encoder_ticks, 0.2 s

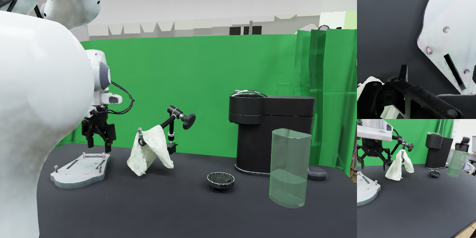R joints 16 29 11 -113 -8 142 43, 550 281 104, 1 1 -100, 20 98 1, 83. Camera -127 -261 388, 92 33 -20, 33 -94 0
2236,2376,2169,764,1961,3665,2537,83

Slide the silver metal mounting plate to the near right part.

2239,2373,2167,756,1961,3666,2537,84
